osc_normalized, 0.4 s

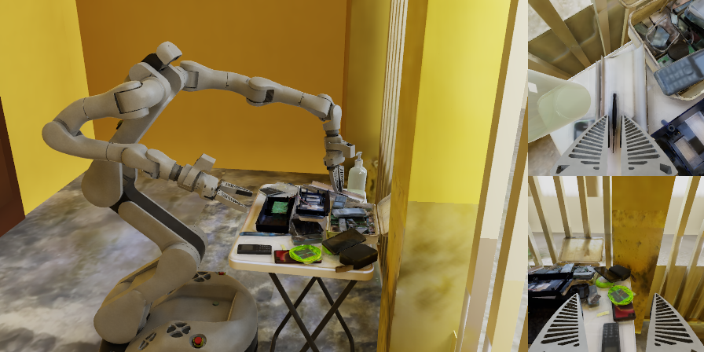R 338 -256 196, 93 1 -38, 1 -100 -1, 119. L 670 269 46, 15 -10 -98, -59 -81 0, 19. Camera 544 -1769 843, -9 93 -34, 100 10 0

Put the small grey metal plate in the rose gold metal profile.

[0.000, 0.000, 0.000, 0.000, 0.000, 0.000, -0.98, -0.030, -0.087, 0.372, 0.001, -0.008, 0.001, 0.55]
